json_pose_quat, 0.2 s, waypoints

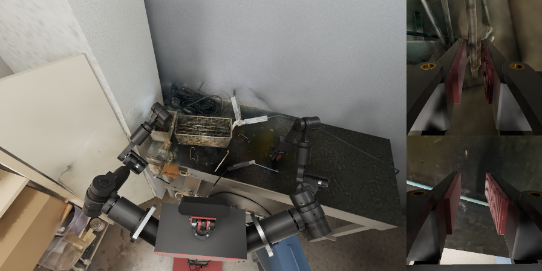R 438 -429 92, -2 3 -100, -2 -100 -2, 25. L 596 307 58, 21 6 -98, -36 -92 -14, 14. Camera -187 6 1314, 52 2 -85, 7 -100 2
{"right": {"position": [0.438, -0.429, 0.092], "rotation": [0.013, -1.000, 0.009, 0.012], "gripper": 0.025}, "left": {"position": [0.596, 0.307, 0.058], "rotation": [0.051, -0.976, 0.189, -0.098], "gripper": 0.014}}

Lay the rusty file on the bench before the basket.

{"right": {"rotation": [0.012, -1.000, 0.008, 0.012]}, "left": {"position": [0.597, 0.308, 0.051], "rotation": [0.050, -0.976, 0.189, -0.098], "gripper": 0.015}}
